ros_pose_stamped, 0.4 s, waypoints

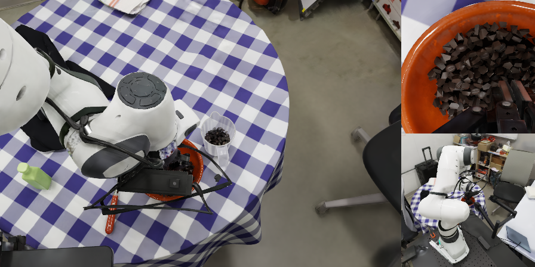R 361 -415 62, 0 0 -100, 14 99 0, 6. Camera 81 -487 822, 44 -2 -90, -6 -100 0
pose: {position: {x: 0.3608, y: -0.4150, z: 0.0624}, orientation: {x: 0.069, y: 0.998, z: 0.002, w: 0.001}}
gripper: {position: 0.0063}

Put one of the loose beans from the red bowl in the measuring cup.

pose: {position: {x: 0.3886, y: -0.4567, z: 0.1124}, orientation: {x: 0.069, y: 0.998, z: 0.002, w: -0.002}}
gripper: {position: 0.0004}
